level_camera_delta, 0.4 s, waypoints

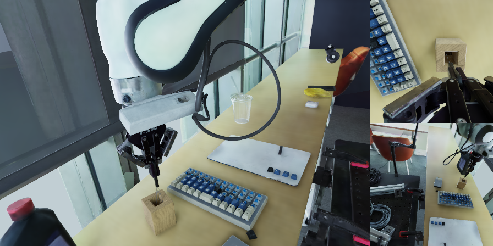R -95 292 410, 2 100 0, -84 1 -54, 8. Camera 450, -4 41 91, 100 9 0

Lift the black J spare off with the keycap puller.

R496516499500500502492
